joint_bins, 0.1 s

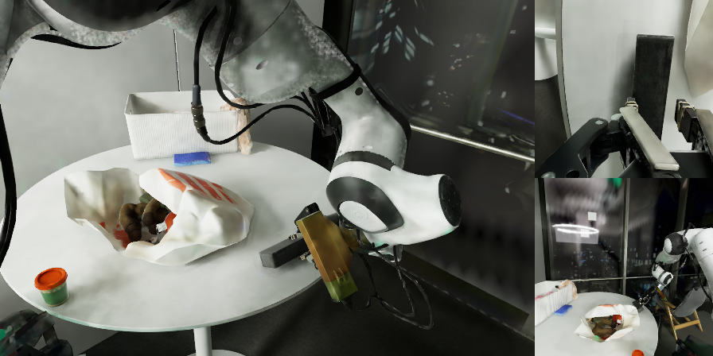R joints -15 33 -23 -110 65 107 -53, 551 -191 50, 31 68 -67, 27 61 75, 41. Camera -34 -367 516, 82 35 -46, 41 -91 3

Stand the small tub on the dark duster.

138 109 126 110 119 143 136 203
